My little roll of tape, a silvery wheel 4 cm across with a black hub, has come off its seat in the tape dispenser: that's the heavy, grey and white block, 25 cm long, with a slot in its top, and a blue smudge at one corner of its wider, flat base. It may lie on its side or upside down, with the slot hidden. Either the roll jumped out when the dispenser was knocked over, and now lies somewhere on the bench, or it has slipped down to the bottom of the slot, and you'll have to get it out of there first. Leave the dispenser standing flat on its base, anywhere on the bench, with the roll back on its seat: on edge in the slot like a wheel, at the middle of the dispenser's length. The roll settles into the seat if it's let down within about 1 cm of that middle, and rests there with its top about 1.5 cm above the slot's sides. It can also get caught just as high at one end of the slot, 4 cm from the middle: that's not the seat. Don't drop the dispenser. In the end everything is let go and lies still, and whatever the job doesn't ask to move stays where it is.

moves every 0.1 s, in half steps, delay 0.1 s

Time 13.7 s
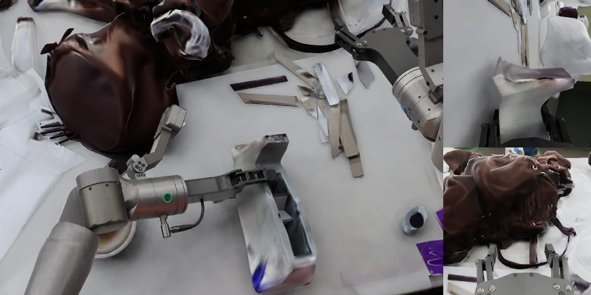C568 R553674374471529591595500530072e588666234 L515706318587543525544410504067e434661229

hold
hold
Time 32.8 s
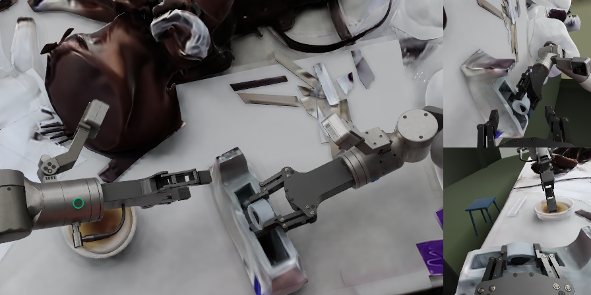C568 R512696302409509460462519590038e604632285 L490687311587542524543410503068e403633226

R502510501506500489490
R500510500507500483490
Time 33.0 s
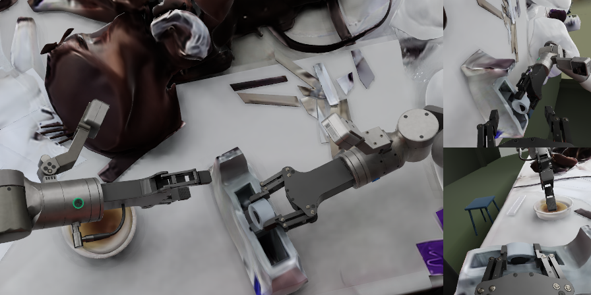C568 R512697302409512460463519591038e605631286 L490687311587542524543410503068e403633226

R500510500507500483490
R503504499503500490490
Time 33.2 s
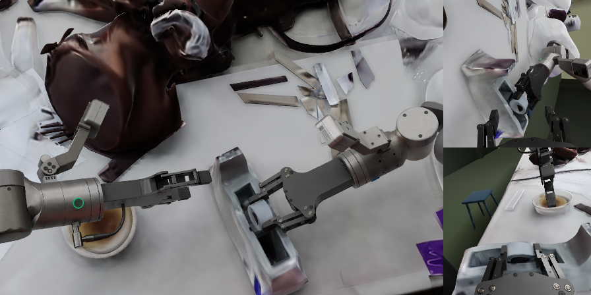C568 R511698302410519461464519591038e606629286 L490687311587542524543410503068e403633226

hold
hold
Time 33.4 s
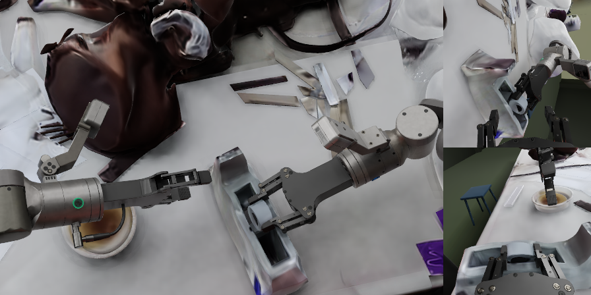C568 R511698301410520461464519591038e607628287 L490687311587542524543410503068e403633226

hold
hold
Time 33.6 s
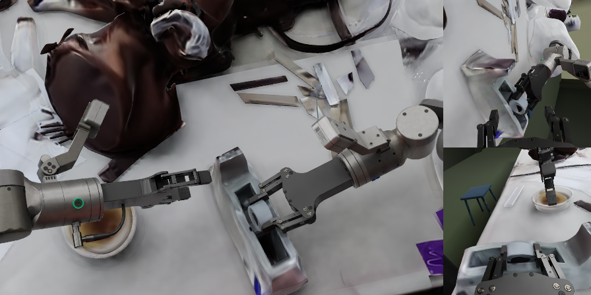C568 R511698301410520461464519591038e607628287 L490687311587542524543410503068e403633226

R502502501501500498514
R502502501501500498511
R502502501500500500509
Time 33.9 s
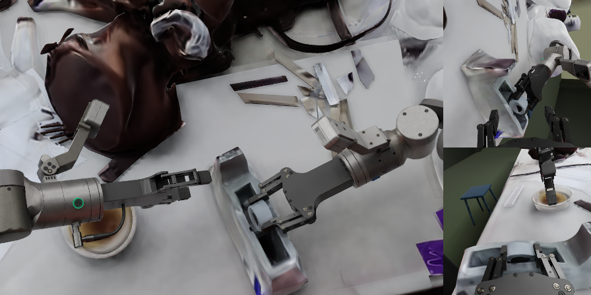C568 R512698301410521461465519592047e607627287 L490687311587542524543410503068e403633226

hold
hold
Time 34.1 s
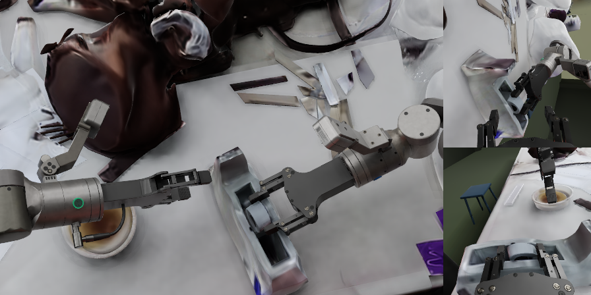C568 R512698302410520461465519592047e607627287 L490687311587542524543410503068e403633226

hold
hold
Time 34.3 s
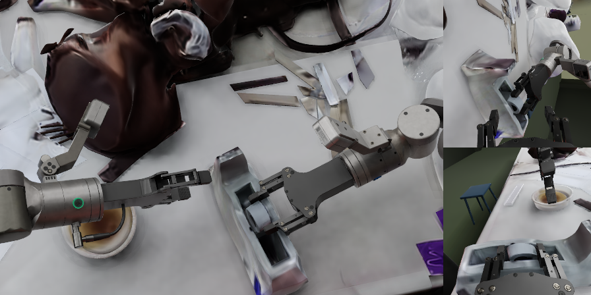C568 R512698301410520461465519591047e608627287 L490687311587542524543410503068e403633226

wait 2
R505484504
R513468506
R534456517
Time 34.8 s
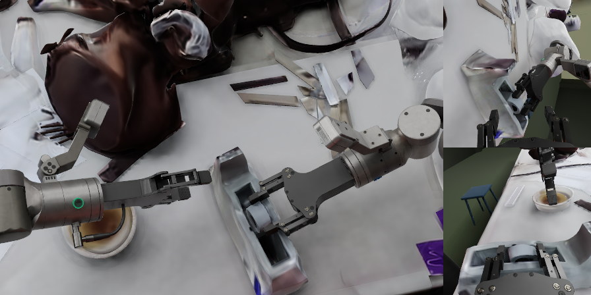C568 R513696302410520461464520591047e609626286 L490687311587542524543410503068e403633226

R549452524
R559452531
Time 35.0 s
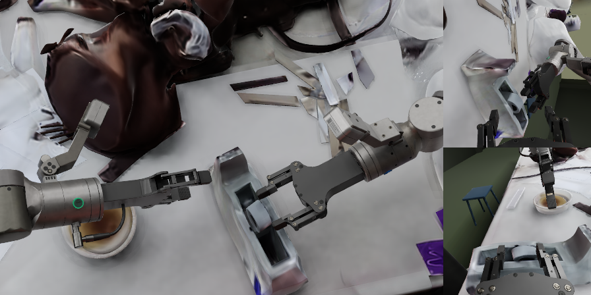C568 R518691303410520461464520591047e613623286 L490687311587542524543410503068e403633226

R563450533
R539470523
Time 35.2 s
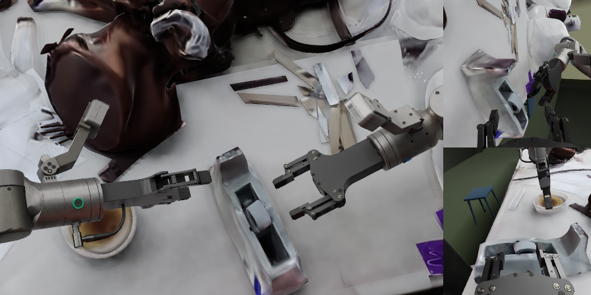C568 R524686306410520460464520591047e616620285 L490687311587542524543410503068e403633226

R512488510
R500498500
